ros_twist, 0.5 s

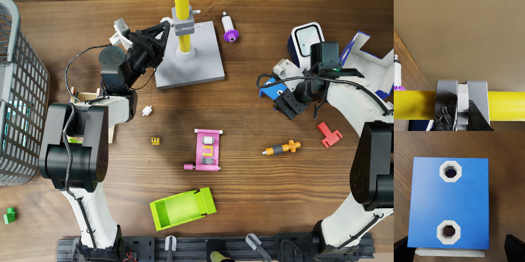R 395 -214 43, 26 24 -94, 70 -72 1, 78. L 536 113 180, 82 -58 0, 0 0 100, 8. Camera 44 41 903, 29 0 -96, -2 -100 0

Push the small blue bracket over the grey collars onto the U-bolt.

right_twist: {linear: {x: 0.001, y: 0.001, z: -0.002}, angular: {x: 0.01, y: 0.00, z: 0.01}}
right_gripper: {position: 0.078}
left_twist: {linear: {x: 0.000, y: 0.000, z: 0.000}, angular: {x: 0.00, y: 0.00, z: 0.00}}
left_gripper: {position: 0.000}
